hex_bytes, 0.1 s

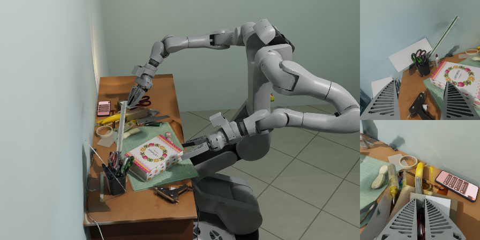R -265 1203 1908, -49 75 -45, -68 0 74, 17. L 16 1064 1331, -92 39 -7, 4 28 96, 119. Camera 1261, 0 56 83, 100 0 0

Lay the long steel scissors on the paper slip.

7F980A80A800800800FFF800800800800800800022
